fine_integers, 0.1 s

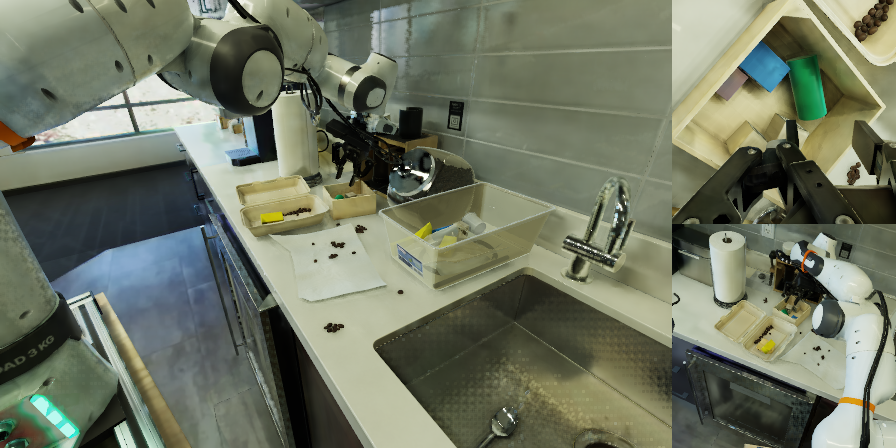R 751 215 259, -14 32 -94, -22 91 34, 45. Camera 82 -448 593, 61 65 -46, 71 -70 -6
75073,21469,25942,3647,-29770,-5184,4525

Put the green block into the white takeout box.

75017,21248,25611,3487,-29757,-4805,4485
